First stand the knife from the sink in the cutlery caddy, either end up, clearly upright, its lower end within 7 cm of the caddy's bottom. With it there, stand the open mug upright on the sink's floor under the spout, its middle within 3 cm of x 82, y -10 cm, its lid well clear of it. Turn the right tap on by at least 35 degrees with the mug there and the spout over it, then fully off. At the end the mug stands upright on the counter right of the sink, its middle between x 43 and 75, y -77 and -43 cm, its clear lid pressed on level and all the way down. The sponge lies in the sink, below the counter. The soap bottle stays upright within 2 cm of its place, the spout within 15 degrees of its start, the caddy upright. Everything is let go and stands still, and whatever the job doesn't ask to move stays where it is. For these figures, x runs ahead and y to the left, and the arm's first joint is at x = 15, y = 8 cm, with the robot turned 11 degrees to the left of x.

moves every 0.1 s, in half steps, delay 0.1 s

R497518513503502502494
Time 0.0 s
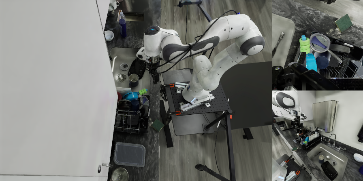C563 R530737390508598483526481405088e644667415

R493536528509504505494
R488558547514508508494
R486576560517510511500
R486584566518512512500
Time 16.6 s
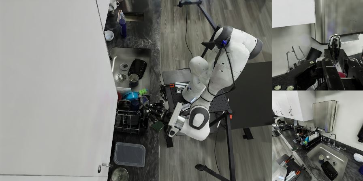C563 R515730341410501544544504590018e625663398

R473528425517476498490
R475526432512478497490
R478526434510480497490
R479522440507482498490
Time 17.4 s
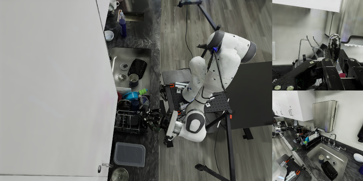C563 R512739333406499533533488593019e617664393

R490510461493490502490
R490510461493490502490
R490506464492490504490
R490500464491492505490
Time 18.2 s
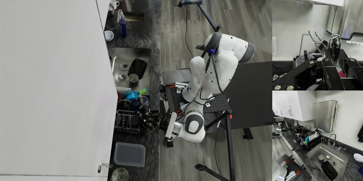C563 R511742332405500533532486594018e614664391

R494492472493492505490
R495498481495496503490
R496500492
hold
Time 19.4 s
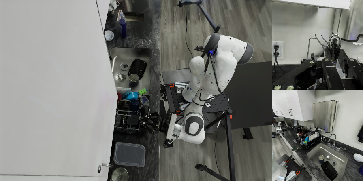C563 R510741328405499530530490595018e613664390

R503516502
R503518502
R502520504
R502522504
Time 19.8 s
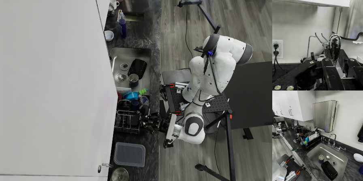C563 R510743328405499530530490595018e611665389

R500532503
R499540502
R497548500
R496554499
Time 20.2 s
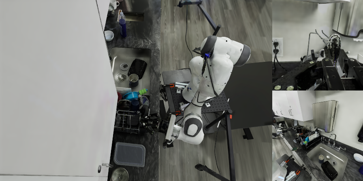C563 R510747328405499530530490595018e608665387

R497554498
R495554496
R497552495
R497552495
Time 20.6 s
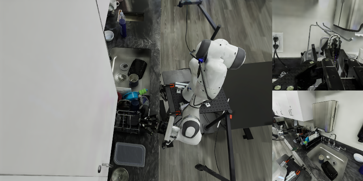C563 R509754328404498529529490595018e602667384

R498552493
R499552494
R499538494
R501534496
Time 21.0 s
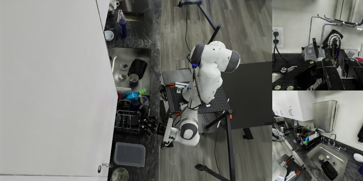C563 R509762328404499529529490595018e596670380

R501530496
R502530497
R500524497
R500522497
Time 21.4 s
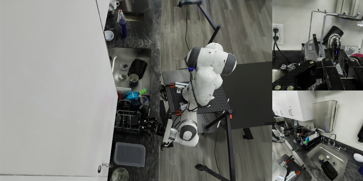C563 R509766328405499530530490595018e593672378

R500520497
R500520497
R500522497
R500522497
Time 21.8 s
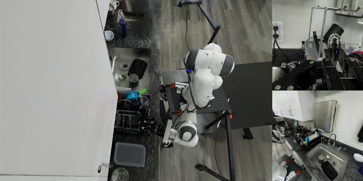C563 R509769328405499530530490595018e591673376

R500518497
R498512499
R498506499
hold
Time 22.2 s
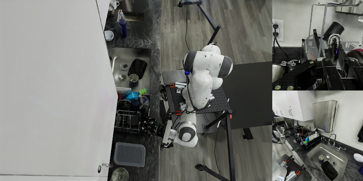C563 R509771328405499530530490595018e589674375

hold
hold
hold
hold
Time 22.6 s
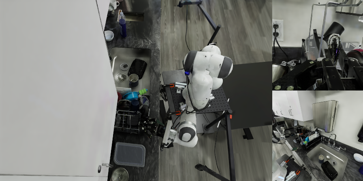C563 R509771328405499530530490595018e590674375

hold
hold
hold
R500502500500498500530
